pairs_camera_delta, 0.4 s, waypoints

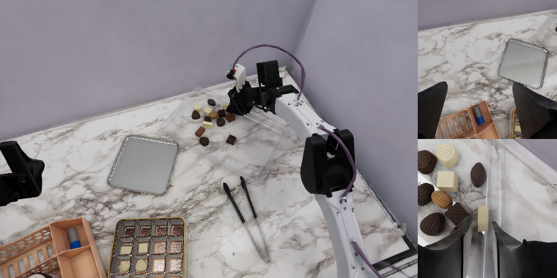R 77 -118 937, -72 -6 69, 50 -73 47, 24. L -350 49 474, -13 -54 83, 99 -13 7, 87. Camera 765, 0 -53 -85

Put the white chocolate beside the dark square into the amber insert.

R: position x=+0 y=-3 z=-2 rotation rx=+0.6 ry=+0.0 rz=-0.2 grip=-1 | L: position x=+0 y=+0 z=+0 rotation rx=+0.0 ry=+0.1 rz=+0.0
